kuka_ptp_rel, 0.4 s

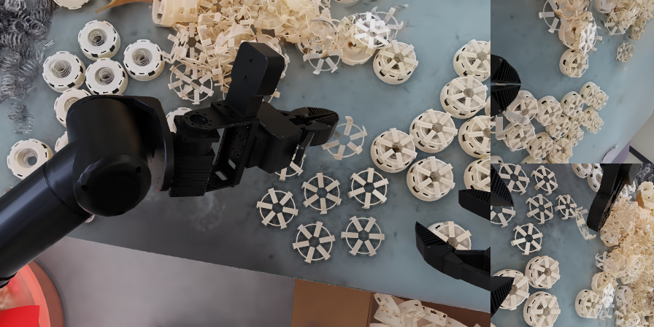R joints -3 -94 32 -128 -77 15 7, 381 -236 115, 46 58 -67, 67 -72 -16, 76. L joints -33 25 -43 -103 72 47 18, 487 -80 93, 46 -70 -55, -59 -70 40, 1. Camera 258 1 745, 22 4 -97, 17 -98 0

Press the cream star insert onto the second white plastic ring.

R: PTP_REL {A1 -4.88, A2 21.78, A3 0.18, A4 10.74, A5 1.37, A6 -5.88, A7 18.25}
R: GRIP(76.3)
L: PTP_REL {A1 17.47, A2 1.37, A3 14.67, A4 -2.63, A5 18.90, A6 -12.39, A7 -8.95}
L: GRIP(0.0)
